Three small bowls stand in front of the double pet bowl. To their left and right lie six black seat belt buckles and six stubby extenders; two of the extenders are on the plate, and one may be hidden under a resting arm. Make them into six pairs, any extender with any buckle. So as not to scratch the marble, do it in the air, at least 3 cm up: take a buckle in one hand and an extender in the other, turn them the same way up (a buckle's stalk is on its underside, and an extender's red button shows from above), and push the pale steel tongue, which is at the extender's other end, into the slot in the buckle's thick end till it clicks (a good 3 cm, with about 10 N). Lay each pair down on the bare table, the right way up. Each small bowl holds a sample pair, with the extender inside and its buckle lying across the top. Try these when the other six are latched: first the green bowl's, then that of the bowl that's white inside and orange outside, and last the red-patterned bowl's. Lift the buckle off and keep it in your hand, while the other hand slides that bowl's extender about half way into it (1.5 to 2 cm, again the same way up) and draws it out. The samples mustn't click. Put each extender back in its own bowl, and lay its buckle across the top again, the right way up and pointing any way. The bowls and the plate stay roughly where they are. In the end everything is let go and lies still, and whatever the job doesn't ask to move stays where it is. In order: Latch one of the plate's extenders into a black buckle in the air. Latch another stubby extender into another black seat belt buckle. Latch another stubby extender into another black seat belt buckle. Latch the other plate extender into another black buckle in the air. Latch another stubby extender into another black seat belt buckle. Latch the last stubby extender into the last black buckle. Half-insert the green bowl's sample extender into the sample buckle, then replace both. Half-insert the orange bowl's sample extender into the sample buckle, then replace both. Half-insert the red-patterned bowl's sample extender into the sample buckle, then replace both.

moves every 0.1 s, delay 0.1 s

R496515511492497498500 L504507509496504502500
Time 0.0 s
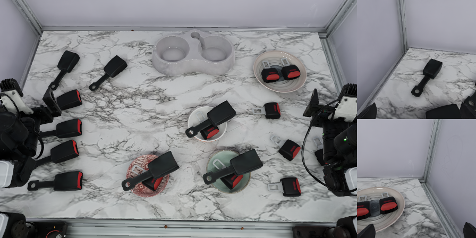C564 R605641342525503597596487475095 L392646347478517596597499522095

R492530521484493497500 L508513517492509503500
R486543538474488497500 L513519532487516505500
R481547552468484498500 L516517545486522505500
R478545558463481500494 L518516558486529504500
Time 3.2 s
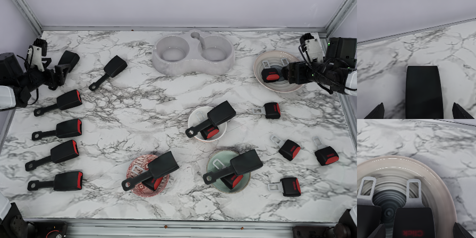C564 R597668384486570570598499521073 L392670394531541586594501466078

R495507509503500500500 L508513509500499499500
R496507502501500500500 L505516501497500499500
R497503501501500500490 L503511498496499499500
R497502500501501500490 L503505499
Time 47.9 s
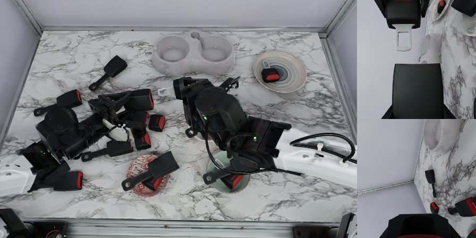C564 R501624335456537582515593466053 L469631332567518572514592464049

L501489500502501498490
L502493500
L501496500
hold
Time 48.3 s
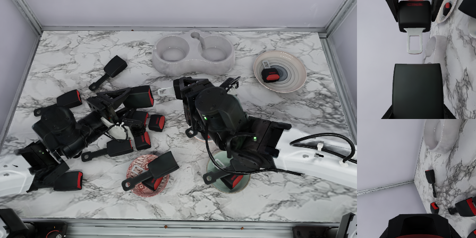C564 R501624335456537582515593466053 L470627332567515573516593467049

L501502500
L501503500
L501503500
L500503499
L500504499
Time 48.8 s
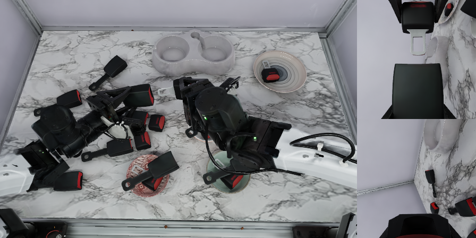C564 R501624335456537582515593466053 L470627332567514573516593467049

L501504499
L501504499
L500503499
R500498500 L500503500
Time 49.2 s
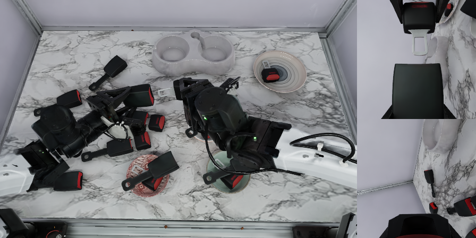C564 R501624335456538582516593465053 L470627332567514573516593467048

R500498500 L500503500
R500497500 L500503500
R500497500 L500503500
R500497500 L500502500
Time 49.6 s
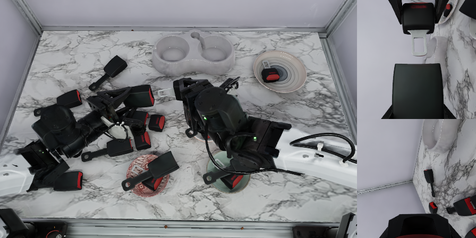C564 R501624335456538581516593465053 L470627332567515572516593466048

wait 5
R499500498 L501499499
R497501497499500502490 L502497499501501499490
R496501495498500503490 L503497498
R495501494498500503490 L503497498
R496501495498500503490 L503497498
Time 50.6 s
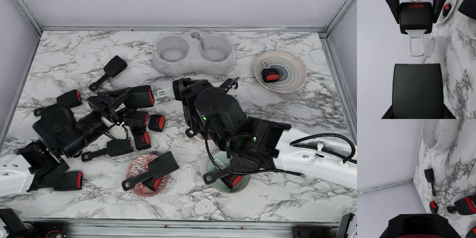C564 R500624334455538581515593465053 L470628332567515572516593466048

R497501496 L503497498
R498501498 L503497498
R499501499 L503497498
R499501499 L502497499
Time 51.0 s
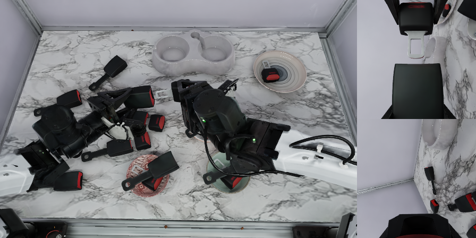C564 R500624333455538581513592464053 L470628331568515572515593466048

R499501499 L502497499
R499501499 L500497500
L500497501
L500497501
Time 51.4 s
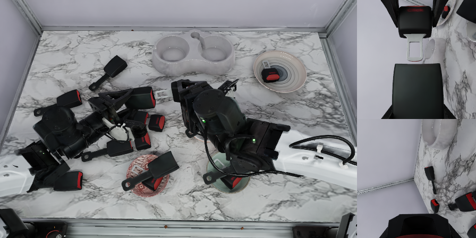C564 R499624333455538581512592464053 L471628331568515571515593466048

L500498501
hold
hold
hold
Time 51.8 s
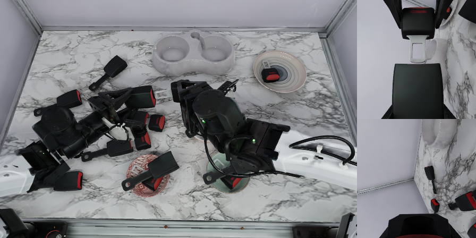C564 R499624333454538581512592464053 L471627331568514572516593467048

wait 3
R499500499 L501501499501501501490
R498500498 L502500499502501502490
R497499497500499500490 L503500497500501501490
R496500496 L504500496499502499490
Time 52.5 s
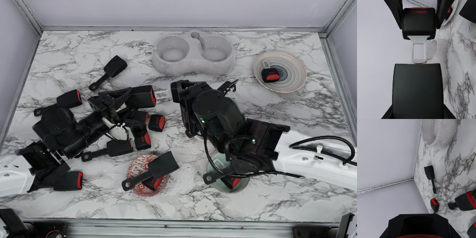C564 R499624332454538580513592464053 L471627331569514571516593467048

R496500496 L505500495
R496500496500499500490 L504500496498502498490
R496500496 L504500497
R497500497 L502500498
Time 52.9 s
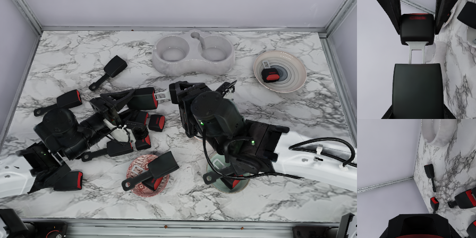C564 R498624332454538580513592464053 L473627329570513570517592466048

R498501498
R498501499
R498501499
R498501499
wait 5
R496503500499500499490
R494506500499501498490
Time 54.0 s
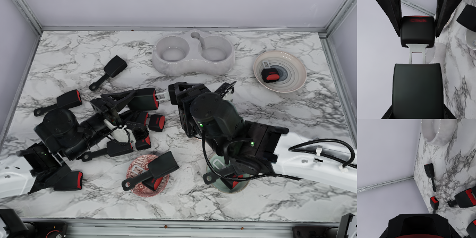C564 R498624331454538580513592464053 L473627329570513570517592465048

R481503496499497501490 L504496498501503499490
R470502492499494503490 L509492494502506498490
R456501482498488506490 L516486489503510496490
R445499472497482508490 L522480483505514495490
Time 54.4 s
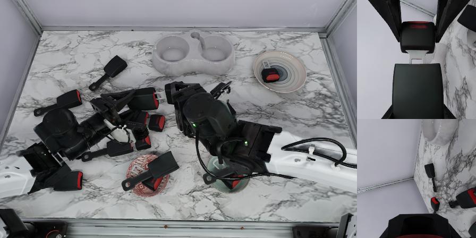C564 R494624332455538581513593464053 L473626329570513570518592465048

R442498466496480509490 L525477480506516494490
R442498463496478509490 L527475478506517494490
R455502467496481506490 L523486479504515496490
R466506469496483503490 L518497481501513499490
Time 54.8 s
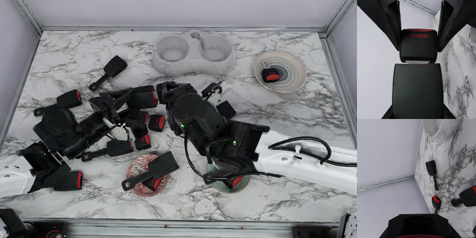C564 R491624332455537581512593464053 L472626330569512571519592466048

R492508482498491499490 L507506488498507501490
R516510497500500494490 L496516496496500504490
R533510505500505492490 L488524501494496506490
R550510514501511490490 L479530505493492508490
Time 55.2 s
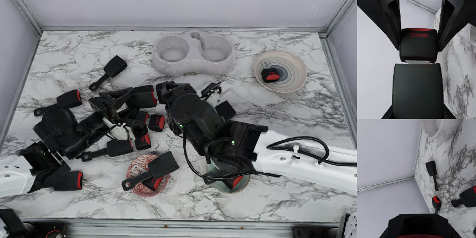C564 R491624332455538581513593464053 L472626330569513571518592465048

R542503514502510493490 L484520506496493506490
R533498514502510496490 L487513507498493504490
R531498515502510496490 L485512509498491504490
R531498516502510496490 L484513510498491504490
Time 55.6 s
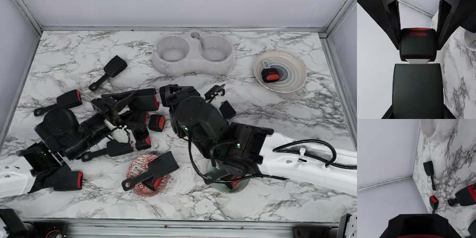C564 R493625330455538580514592464053 L473627329571514569517592464048

R531498516502510496490 L484513510498491504490
R531498516502510496490 L484513510498491504490
R531498516502510496490 L484513509498491504490
R531498516502510496490 L484513510498491504490
R530499515502510496490 L485513509498491504490
R530500515502510496490 L485514509497491504490
R530500515502510496490 L484514509497491504490
R530500515502510496490 L484515509497491504490
R507496506501503501490 L497500503501497501490
R484492496500496506490 L510484497504503497490
R490496497500497504490 L505493498502502499490
R495499498500498501490 L500501499500500500490
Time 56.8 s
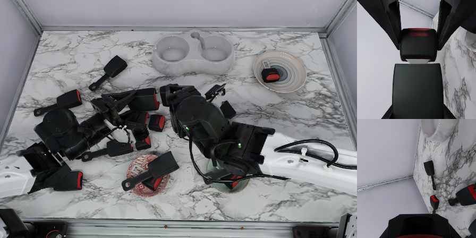C564 R493624331454538581513592464053 L473626329571513569518592465048

R497501500500499500522 L499503500
R497501500500499500522 L500502499
R497501500500499500521 L500502498
R497501500 L501501497
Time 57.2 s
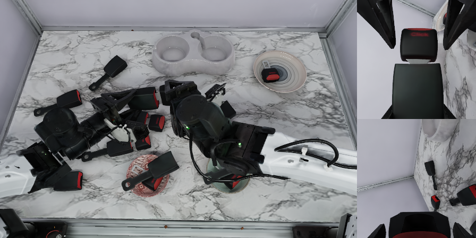C564 R493624331454538581513592464073 L473626330570513570518592465048

R497501500 L502500497
R497501500 L502500497
R497501500 L502500497
R505502501501497497500 L492500500497501498490
R513504503501496494500 L482499503493500496490
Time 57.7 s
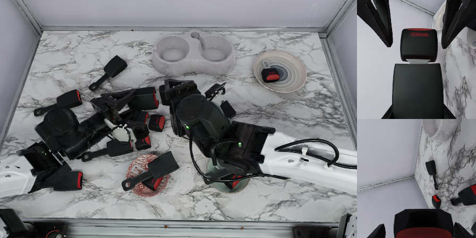C564 R492623331454537581512593464073 L473627330570514570518592465048

R524512510503493484500 L468504527482490490490
R535520517505491476500 L456507548472480485490
R547534528506489466500 L449510566466470479490
R553548534506488458500 L447510576463464475490
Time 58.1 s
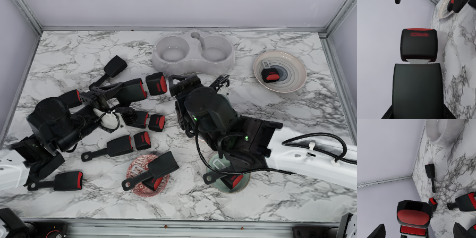C564 R499624336455539580525592470073 L461629341559522578533581452048

R556553537504486455500 L444514577464459472490
R558554536503485454500 L439520574464456472490
R556546537503484456500 L434525568467453471490
R553542537503484457500 L431527564469451471490
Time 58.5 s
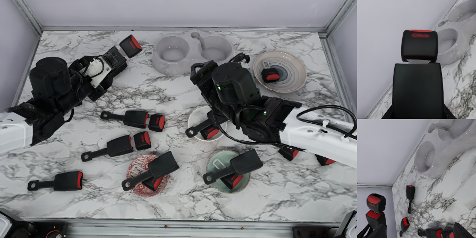C564 R517630351464547581557579479073 L444633366532538587571552451048

R554546534501483458500 L426530557474449471490
R555546532500482458500 L423532552477448472490
R557544530499481460500 L420536544481447473490
R559542528498480462500 L418538538484446475490
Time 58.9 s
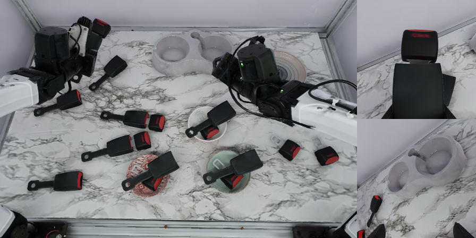C564 R535639364475556579583554488073 L423642386501555584597521485048

R560542524497479464505 L419541531489448478490
R560541522496479465505 L420542526492449480490
R559539519496479467505 L430537523499457484490
R558537517496479469500 L439531523504463487490
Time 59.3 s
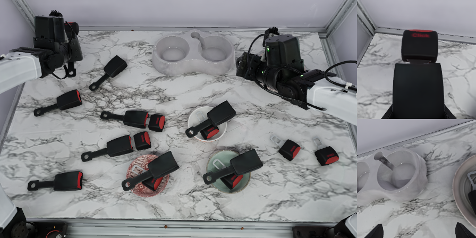C564 R556648373483564575597525500078 L401656397476565572595502531048

R551531517497481475500 L455534510502474493490
R546526517499484479500 L469538501499483498490
R535526508497490486500 L482529495497491501490
R528528499495496490500 L490519493496495502490
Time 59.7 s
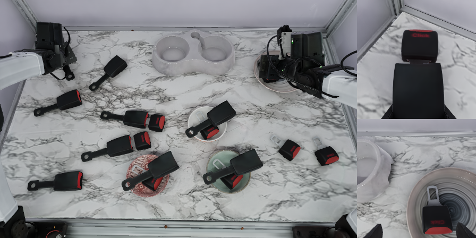C564 R574654379489568573599504510079 L391670399467568565587496549048

R515523495495498495500 L492507494497497503490
R506520493495498497500 L492501495498497503490
R502519493495498498500 L492501495498497503490
R501519493495498499500 L492501495498497503490
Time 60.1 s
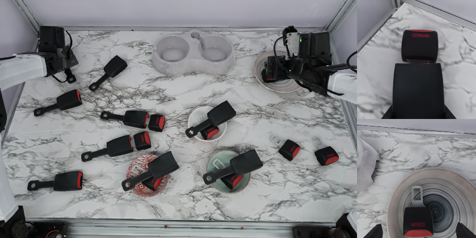C564 R577655379491568573599501511079 L391672399467569564587497549048

R501519493495499499500 L492501495498497503531
R501519493495499499500 L492501495499497503531
R501518493496499499500 L493501495498497503529
R501514493496499500500 L495504493497499502500
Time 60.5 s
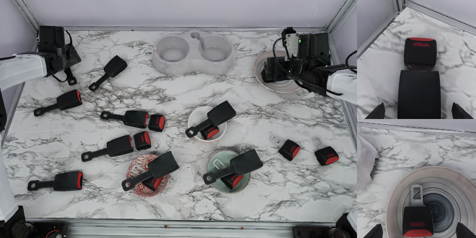C564 R578657379491570571599500512079 L390670400464566565586497551078

R501509494 L497506492496500501500
R500504497 L499507493496500500500
L500507493496501500500
L501487496498501500500
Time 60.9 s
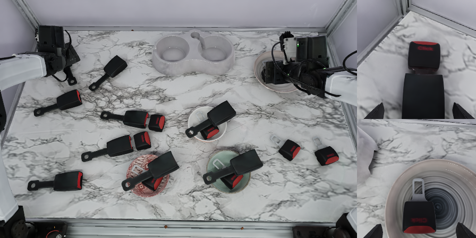C564 R577660378490571570599500513079 L389670399462566565586498552078

L501466501501501500500
L503466494497501497500
L504466490495501494500
L508468482493496482500
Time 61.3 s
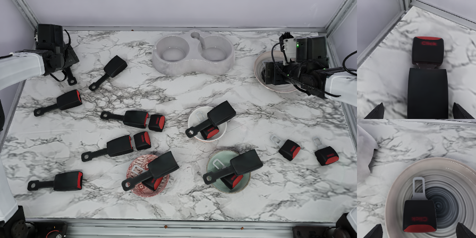C564 R577660377490571569599501513079 L389667397462570561585501552078

L512476473491491471500
L517483457487480457500
L522487443483472447500
L524484438482464444500
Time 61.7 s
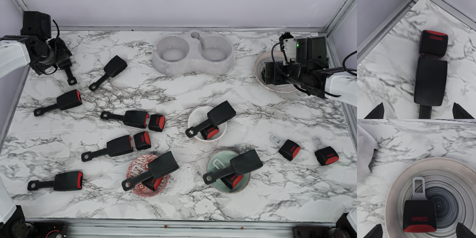C564 R577660377490571569599501513079 L389662388476584549574483565078

L525480437482460443500
L527486437480457446500
L530493435478455448500
L532498441477455450500
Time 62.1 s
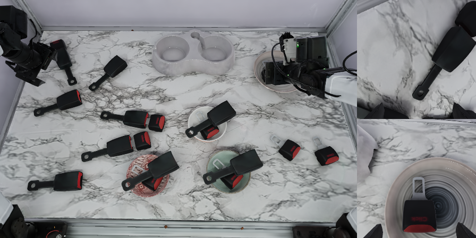C564 R577660377490571569599501513079 L391658374499595533537470588078

L533503445476455451500
L531505455477458455500
L529505462479461459500
L522509473484472471500
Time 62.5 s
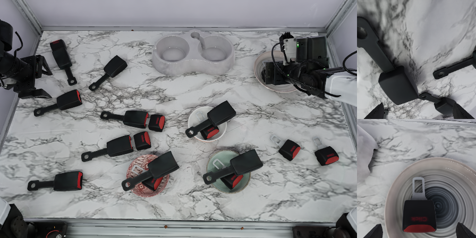C564 R577660377490571569599501513079 L395660360526595520486484598078

L516512481489482481500
L513507491494491489500
L511502496498496492500
L510499498499498493500
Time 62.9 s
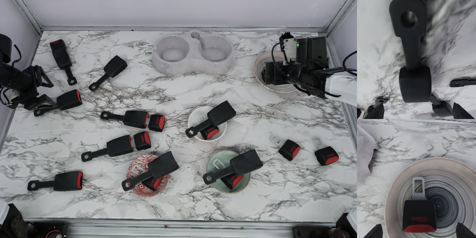C564 R577660377490571569599501513079 L397664355535592516465498594078

L510498497499499494500
L510499496499500494500
L510499495498500494500
L509499496499500495500
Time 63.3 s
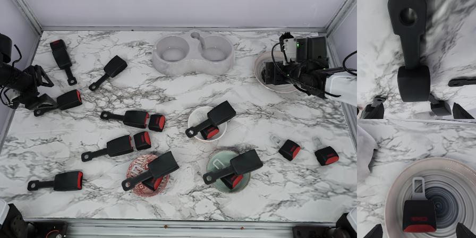C564 R577660377490571569599501513079 L398664355537592516464498593078

L507498497499500496500
L504498497
L502498498
L501498499
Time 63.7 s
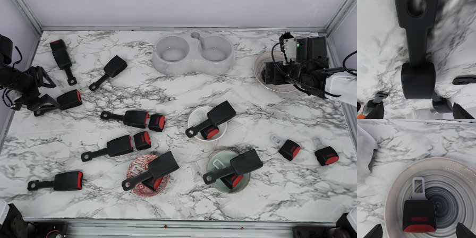C564 R577660377490571569599501513079 L400664354540590516464500593078

hold
hold
R501514502501500500500 L502510503500499501500
R503528503 L504520505499498502500
R500523515506499501500 L505527508501498502500
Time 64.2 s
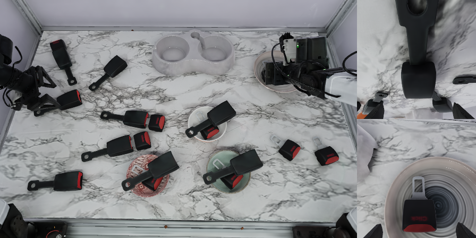C564 R578662377491571569599501513079 L400664354541590516463501593078

R497513529510499502500 L506532510502498502500
R494508529510499502500 L507534508
R493506526508499501500 L506535505499500501500
R494504518505499500500 L503529503
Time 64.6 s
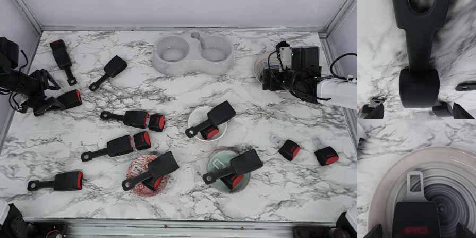C564 R578671379490571570599501512079 L402669355540590518461499592078

R495504513503499500500 L500523502
R497502509502499500483 L499518501
R497502508502499500484 L499516500
R497501507502499500489 L500516500
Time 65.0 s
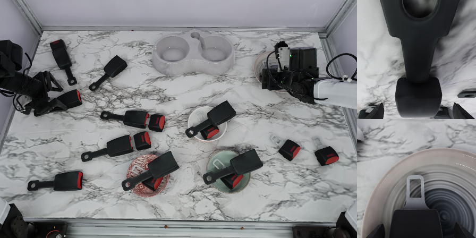C564 R578672381490570571599501512064 L402671356540590518462499592078

R496499508 L500516500
R497498508 L500516499
R497498508 L500516499
R497498507 L500515499
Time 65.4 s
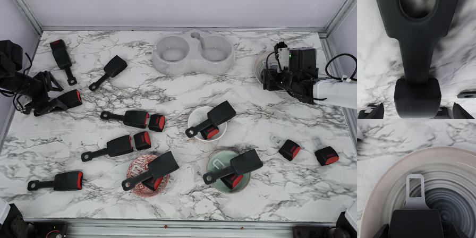C564 R578672381490570571599501512064 L402672356540590518462499592078

R497498506 L500511499
R498498504 L500505500
R499498503
R500498502
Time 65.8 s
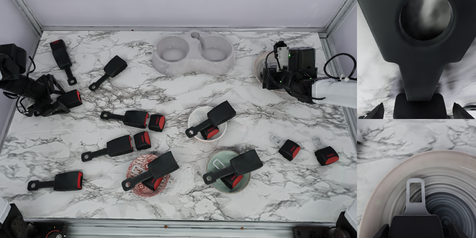C564 R578673382490569572599501513064 L402675355540590516462500592078

R500498501
R500498501500500500460 L499499500500500500460
R500498501500500500460 L499498500500500500460
R500498500500501500460 L500498500500500500460
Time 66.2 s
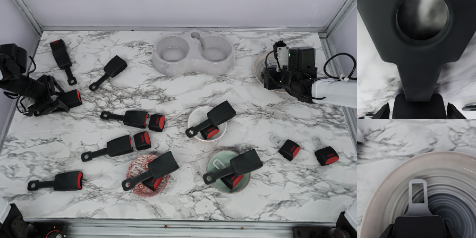C564 R577672383490569572599501513053 L402675355540590516462500592049

R500498500500501500460 L500498500500500500460
R501498500500501500460 L500499500500500500460
R501498500 L499498500500500500460
R500484501501501500490 L500482502502500500490
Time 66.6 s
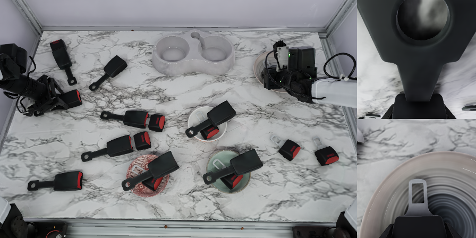C564 R577673383490569572599501513053 L402675355540590516462500592048

R500469502502501500490 L500466504503500499490
R497463499501500499490 L502457505504502500490
R493458496501499498490 L504449506506504500490
R485446495506496494490 L512448516514509502490
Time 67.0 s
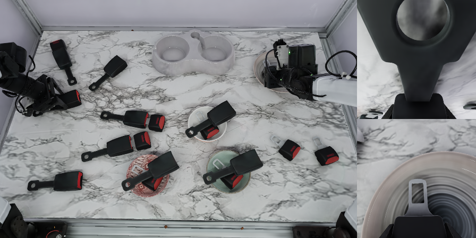C564 R577670382490571570599501513053 L402672355540591514462502592048

R476440496510493490490 L521452522521513504490
R462446484511488483490 L541453529530521506490
R454454474511484477490 L555452534536526507490
R444451468514482474490 L569449533541530507490
